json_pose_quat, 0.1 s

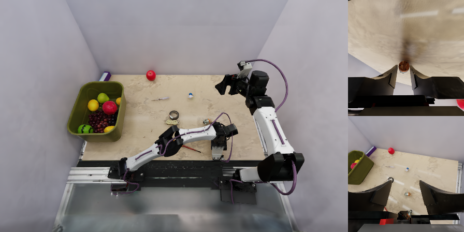R 425 -181 330, 80 51 -31, 47 -86 -21, 86. L 258 -222 22, 12 -26 -96, 3 96 -26, 33. Camera -163 31 953, 51 4 -86, 9 -100 1
{"right": {"position": [0.425, -0.181, 0.330], "rotation": [0.225, -0.798, -0.141, -0.541], "gripper": 0.086}, "left": {"position": [0.258, -0.222, 0.022], "rotation": [0.062, 0.009, 0.989, -0.133], "gripper": 0.033}}

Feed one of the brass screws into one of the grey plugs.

{"left": {"position": [0.258, -0.222, 0.031], "rotation": [0.065, 0.008, 0.988, -0.139], "gripper": 0.000}}
